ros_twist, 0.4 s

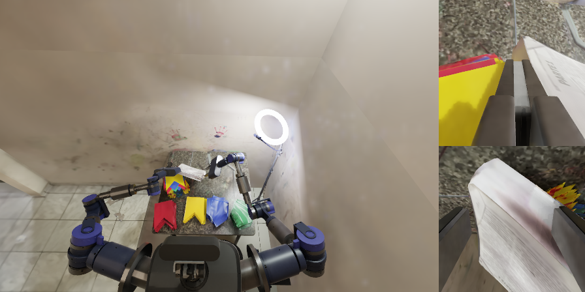R 597 16 182, 15 54 -83, -99 15 -8, 51. L 625 247 200, 69 -23 -68, -10 -97 22, 0. Camera -96 -66 1356, 63 -1 -78, 1 -100 2

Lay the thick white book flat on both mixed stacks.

right_twist: {linear: {x: 0.005, y: 0.048, z: 0.002}, angular: {x: 0.00, y: 0.00, z: 0.03}}
right_gripper: {position: 0.050}
left_twist: {linear: {x: -0.004, y: 0.048, z: 0.003}, angular: {x: -0.01, y: 0.00, z: 0.03}}
left_gripper: {position: 0.000}
